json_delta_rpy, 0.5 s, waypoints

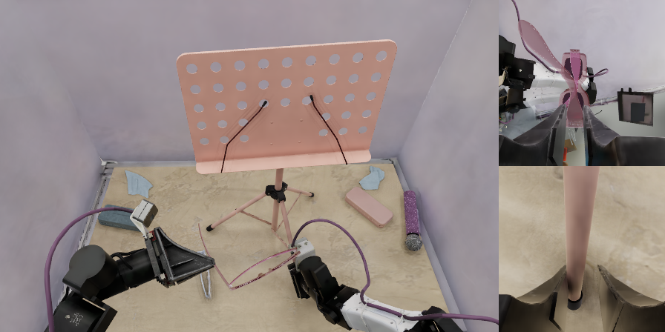R 270 -149 41, 70 24 -67, 38 -92 6, 28. L 150 80 426, 39 -92 5, -25 -5 97, 15. Camera -126 2 1017, 65 0 -76, -1 -100 -1

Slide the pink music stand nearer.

{"right": {"position": {"x": 4.3, "y": 12.3, "z": 5.6}, "rotation": {"roll": 4.1, "pitch": -0.1, "yaw": -1.8}, "grip": 0.41}, "left": {"position": {"x": 0.1, "y": 0.0, "z": 0.1}, "grip": 0.00}}
